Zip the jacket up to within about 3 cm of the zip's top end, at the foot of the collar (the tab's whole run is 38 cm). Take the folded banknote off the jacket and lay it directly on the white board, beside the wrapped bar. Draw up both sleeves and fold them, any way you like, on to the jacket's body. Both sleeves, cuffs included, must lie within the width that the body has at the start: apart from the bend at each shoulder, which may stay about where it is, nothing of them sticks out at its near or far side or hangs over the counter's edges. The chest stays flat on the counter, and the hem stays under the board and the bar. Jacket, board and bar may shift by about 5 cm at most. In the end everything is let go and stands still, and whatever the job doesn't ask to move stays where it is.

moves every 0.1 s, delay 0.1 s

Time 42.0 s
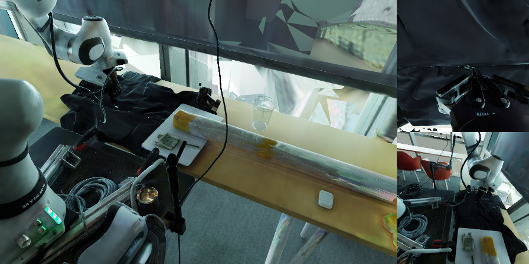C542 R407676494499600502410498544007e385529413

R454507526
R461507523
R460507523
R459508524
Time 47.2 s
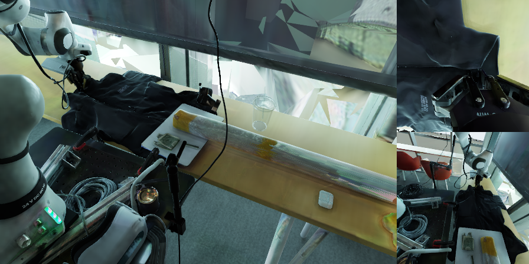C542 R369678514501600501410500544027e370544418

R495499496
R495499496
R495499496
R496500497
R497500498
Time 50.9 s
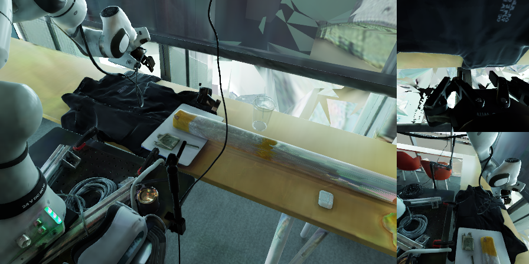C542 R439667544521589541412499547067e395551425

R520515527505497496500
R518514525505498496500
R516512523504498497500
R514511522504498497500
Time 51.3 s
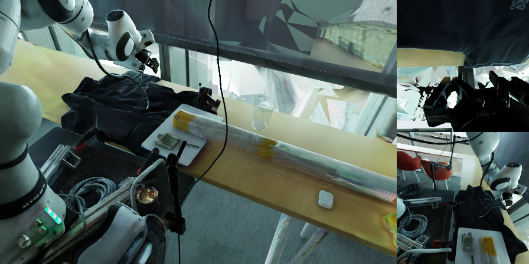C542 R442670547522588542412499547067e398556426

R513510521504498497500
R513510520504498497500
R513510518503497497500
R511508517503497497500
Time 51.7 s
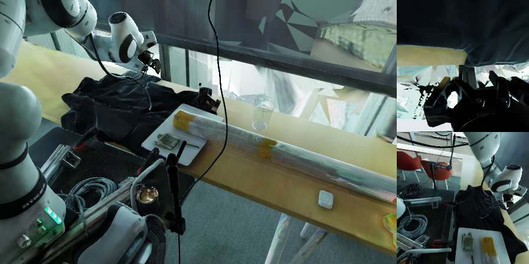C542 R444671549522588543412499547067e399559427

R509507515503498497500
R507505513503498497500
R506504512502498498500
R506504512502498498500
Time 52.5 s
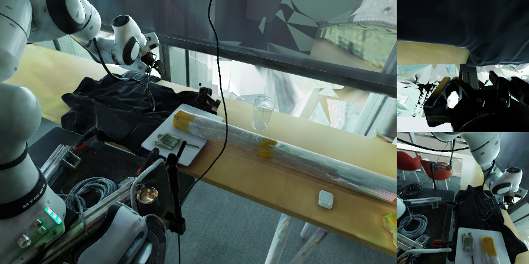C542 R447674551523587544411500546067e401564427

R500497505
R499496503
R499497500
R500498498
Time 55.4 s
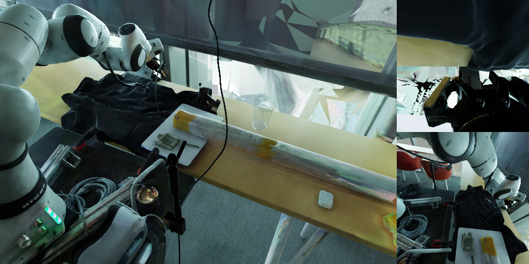C542 R450683557523586546410500544067e405580428

R501512509
R500510507
R499508506
R498507505
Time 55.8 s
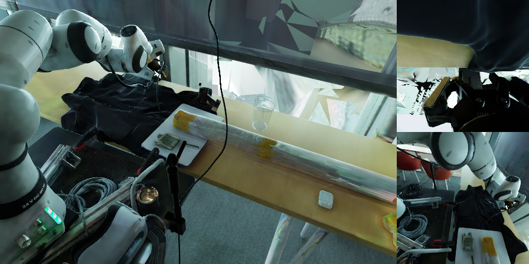C542 R451684558523586546410500544067e406584427

R498507504
R499504506
R498502505
R498500505
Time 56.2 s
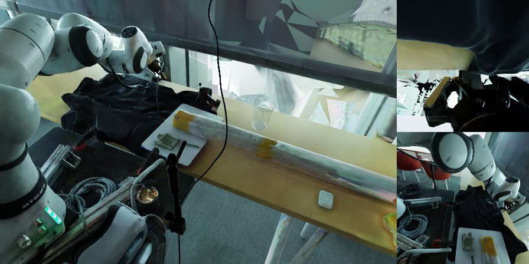C542 R451686559523586545411500545067e407586427

R497498504
R497497503
R498497502
R499496501
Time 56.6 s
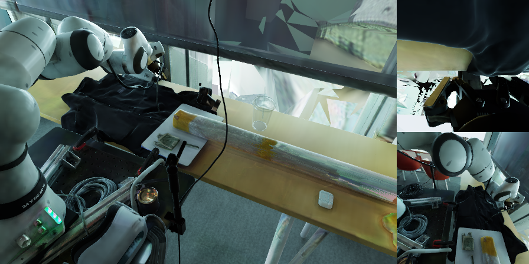C542 R450687559523586546411500545067e407589427

R499496501
R499496501
R500496501
R500496500
R501497500
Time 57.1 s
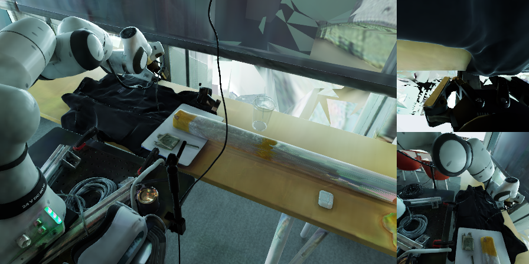C542 R450687560523586546410500545067e407589427

R501497500
R501497500
R501497500
R501497500
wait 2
R501501498
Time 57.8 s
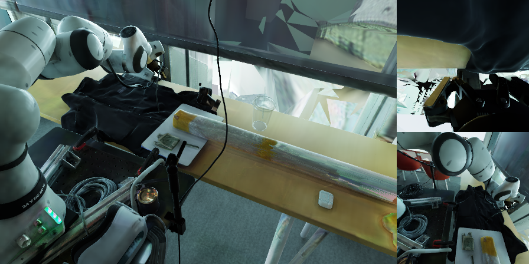C542 R450686560523586546410500545067e407589427

R500501498
R500501498
hold
hold
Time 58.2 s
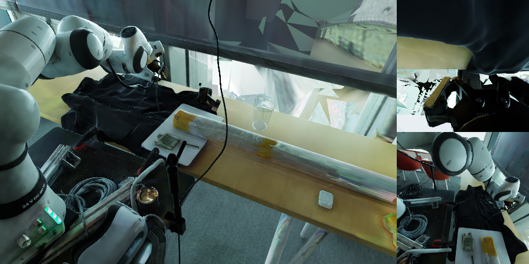C542 R450686559523586546411500545067e407588427

hold
hold
R499500501500500500460
R499500501500500500460
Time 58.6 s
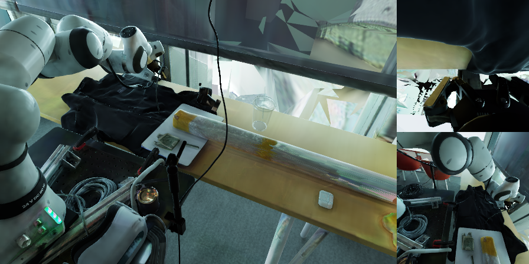C542 R450686559523586546411500545065e407588427

R500500500500500500460
R500500500500500500460
R501501500500500500460
R501501500500500500460
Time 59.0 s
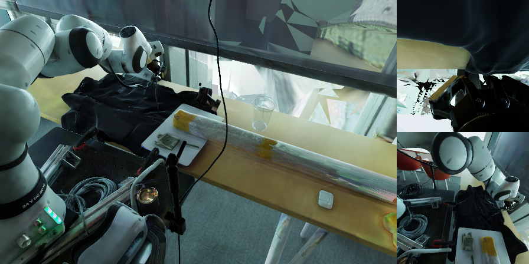C542 R450686559523586546411500545040e407588427

R501501500500500500460
R501501500500500500460
R501501500500500500460
hold
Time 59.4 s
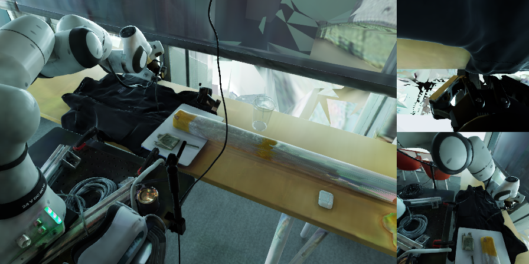C542 R450686559523586546411500545040e406587427

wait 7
R500487498
R500473496501500500490
R498460493502500499490
R495449488503500499490
R488443480503499499490
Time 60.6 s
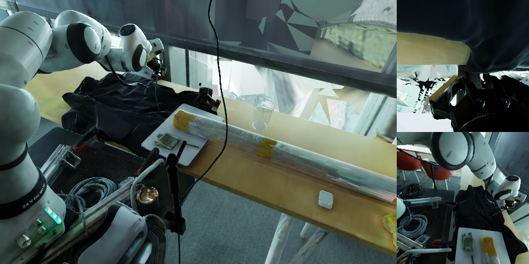C542 R451680560525584548411500545040e405580427

R482441473503499499490
R476442463
R471446454501499500490
R467455447
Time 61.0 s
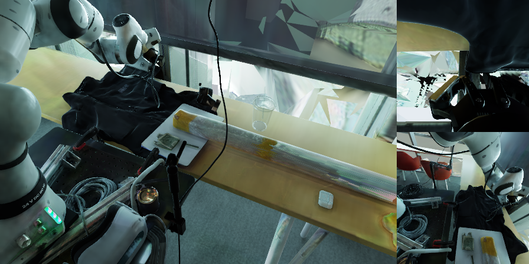C542 R449667557526581552411500545040e401565427

R463463442
R465473447497499501490
R465478447497499501490
R465482445497499501490
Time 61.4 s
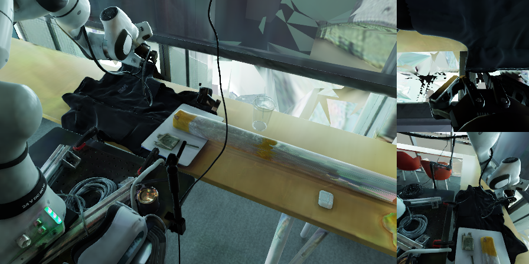C542 R443656546527580553411500545040e395546423

R468489446497499502490
R469491442496499502490
R469492439495500502490
R470493440495499502490
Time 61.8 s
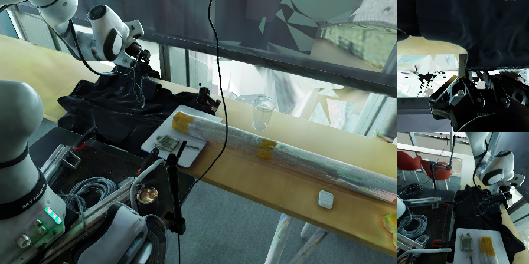C542 R436651536527580554411499545040e390536418

R469493437495500502490
R468492437495499502490
R469492439495499502490
R468493438495499502490
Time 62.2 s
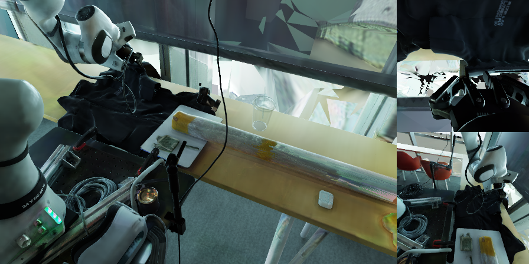C542 R431649524527580553411500545040e386528412

R467495437494499503490
R469500440494500503490
R469506441494499503490
R471510446494499503490
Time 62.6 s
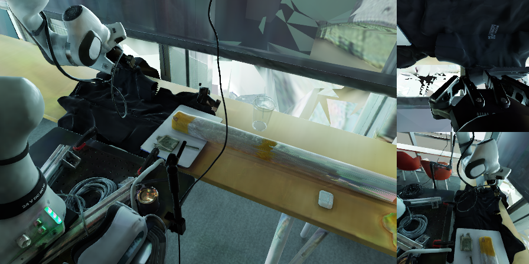C542 R425646512526581552411500545040e383521406

R473514450494499503490
R476515457493499503490
R479517462493500503490
R481517468494500502490
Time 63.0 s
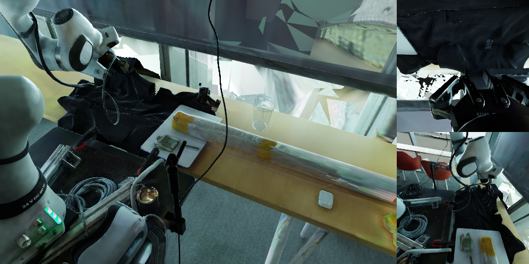C542 R421647503525583550411500545040e382517402

R483517472495500502490
R485515476496500502490
R486513480497500502490
R487512481497500502490
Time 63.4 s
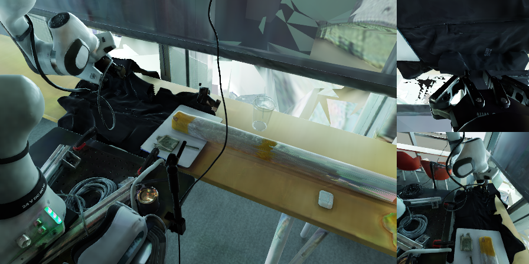C542 R419650499524584548411500545040e381517402

R487511482497500502490
R488511483497500502490
R489509485
R490507488
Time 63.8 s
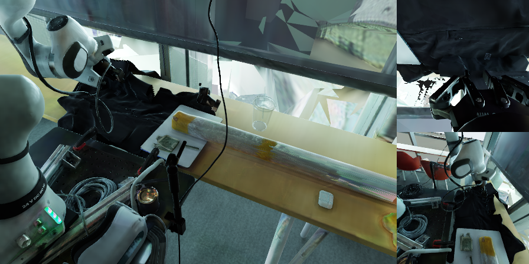C542 R417652496524585547410501545040e381517402

R491505490
R491504491
R491504491
R491504491
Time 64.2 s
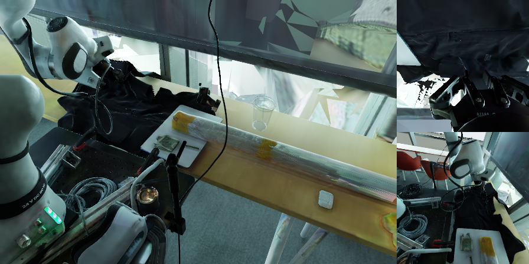C542 R417653495524585547411501545040e380517401

R492503493
R494501496
R495499499
R497498502
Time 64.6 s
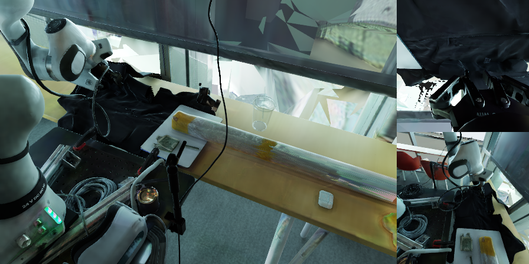C542 R416654493523586546411500545039e380517401

R497498503
R498498504
R498498504
R498498504
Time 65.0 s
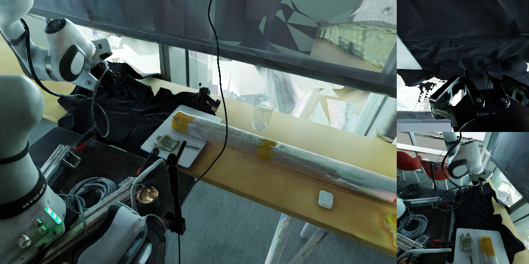C542 R416654492523586546411500545039e380516401

R498498504
R498498504
R498498504
R498498504
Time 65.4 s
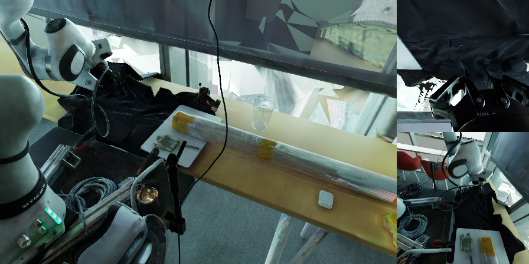C542 R415654492523586545411500545039e380516401

R498498504
R498498504501499500521
R498498504501499500521
R498498503501499500521
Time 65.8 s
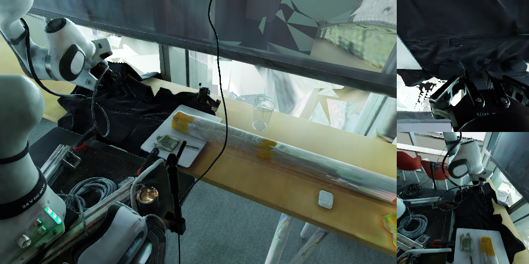C542 R415654493523586545411500545045e380516401

R499499502501500500515
R502500500501501500507
R504500498
R504500498
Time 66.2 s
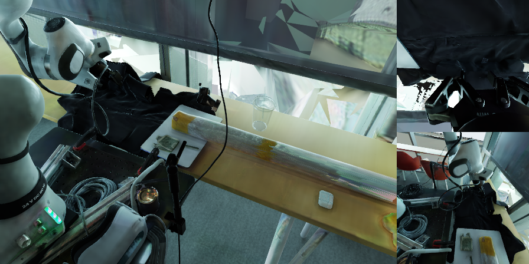C542 R414653494522586546410500544060e380516401

R504500498
R504500498
R504500498
R504500499
R503500498
R500485493
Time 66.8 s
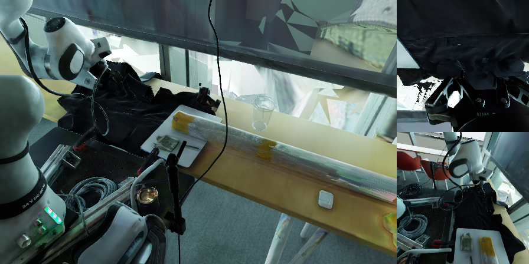C542 R414653494522586546410500544060e380516400

R497470487
R503469500498500500500
R508475513495499502500
R511485517494499502500
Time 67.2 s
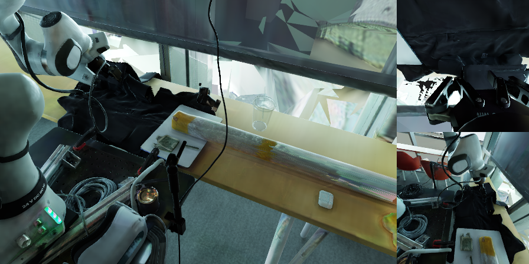C542 R414646495523585547411499545060e379514397

R520492528493499502500
R523497535493499501500
R524500539493498501500
R524508543493498500495
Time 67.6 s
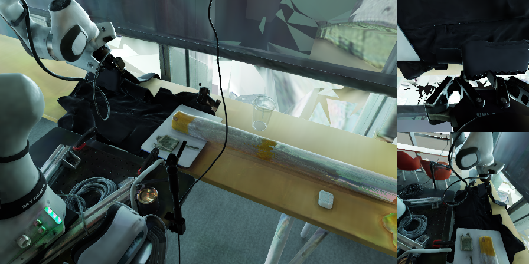C542 R418643501520588543411498546060e381513397

R524517545493498500495
R520521540493498500495
R517532538494498500500
R515539534494497500500
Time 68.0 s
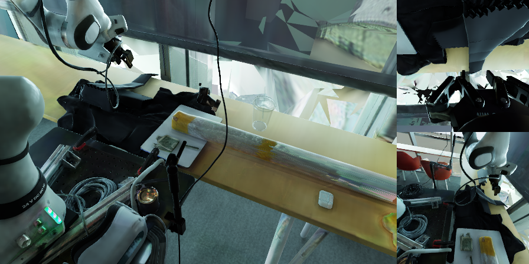C542 R425644513518590539412498547055e385518403

R513543531495497500500
R510535523495498499500
R509532519496498499500
R506529517496498500500
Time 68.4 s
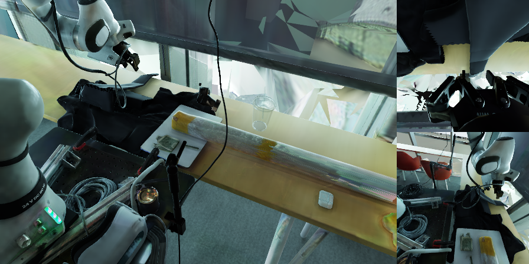C542 R428651519518591537411499546054e387524410

R504527515496498500500
R505526513496498501500
R505524511497498500500
R505522510497498500500
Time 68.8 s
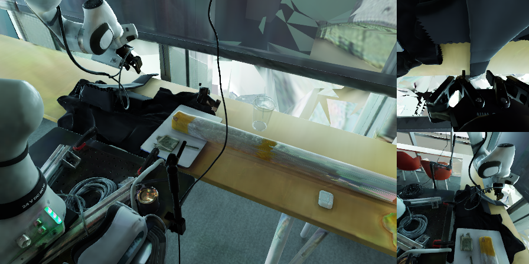C542 R429656522518592536411499546054e388529414

R504521508497498500500
R503520508497498500500
R503519507497498501500
R503518506497498501500
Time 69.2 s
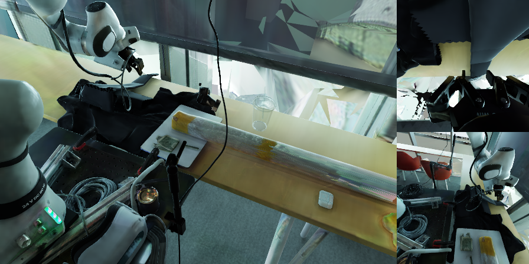C542 R429659524518592536411499546054e389532416

R502516505497498501500
R502513503497498500500
R501512502497498500500
R500511502497498500500
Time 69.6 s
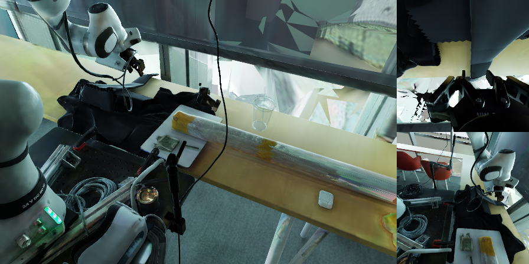C542 R430661525517592536411499546054e390534417

R500511501497498500500
R501509501
R502507501
R502504501
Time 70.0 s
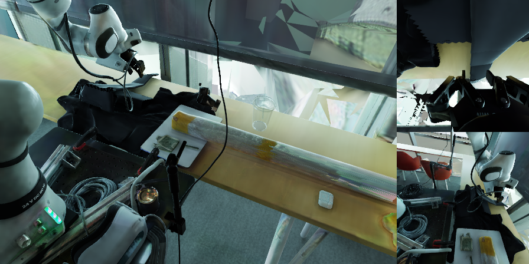C542 R430663525517593534411500545054e390535418

hold
hold
R499498500
R499498499
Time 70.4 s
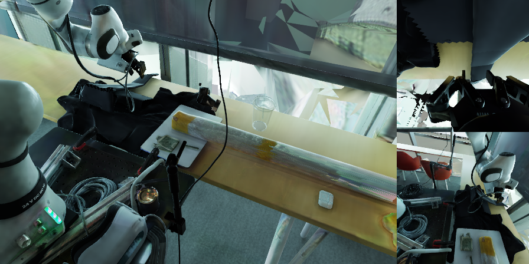C542 R430664526517593533410500544054e390536418

R499498499
R499499498
R499499498
R499499498
R499499498
R499499498
R499512501
R499525503
R500525503
R503530507501499500500
R505530511
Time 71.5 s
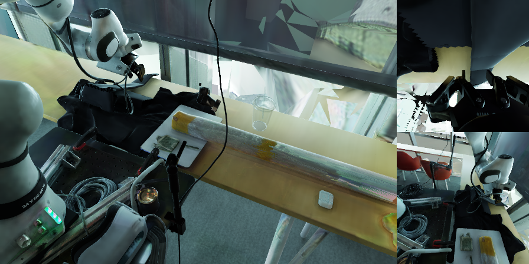C542 R429668524516593532410500544054e390538419

R505529513502498499500
R506522513503499498500
R505520513503499498500
R504518513503499499500
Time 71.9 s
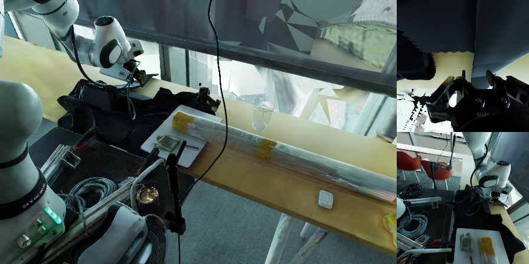C542 R430676525515594531410500543054e392544422

R503517512503499499500
R504515511503499499500
R505514511503499499500
R504514510503500499500
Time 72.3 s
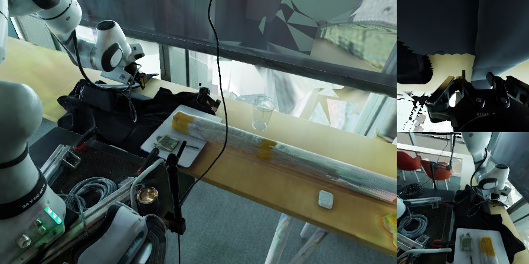C542 R429679526515594531410500543054e393547423

R504514510503500498500
R504513509503500498500
R503510509503500498500
R503507508503500499500
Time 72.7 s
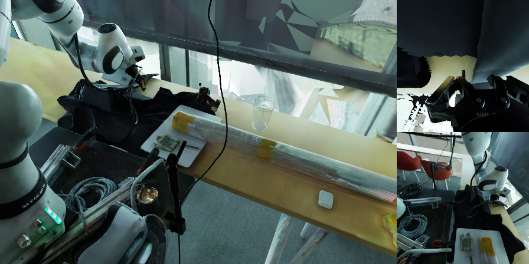C542 R430682527515594532409500542054e393549424

R503505508
R503503507
R503503507
R503504505
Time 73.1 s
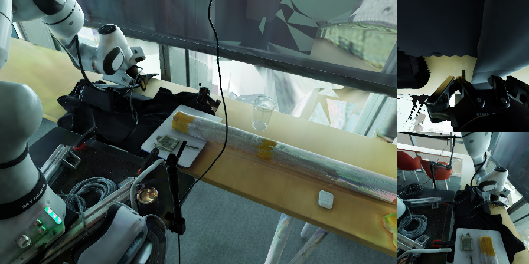C542 R430682528515593533409500542054e393550424

R502503504
R501502502
hold
hold
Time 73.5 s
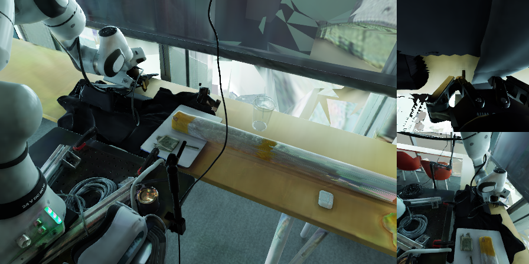C542 R431684529516593534409500542054e394552425

hold
R500499499500500500460
R500499499499500500460
R500499499499500500460
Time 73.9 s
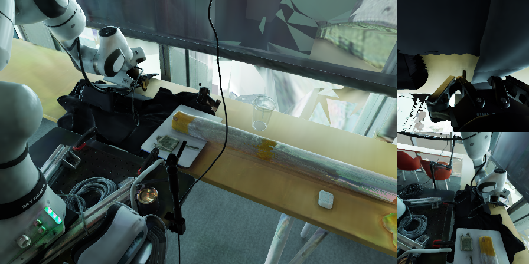C542 R430683529516593534409500542043e394552425

R500499499499500500460
R500500499499500500466
R501500498499500500475
R501500498499500500478
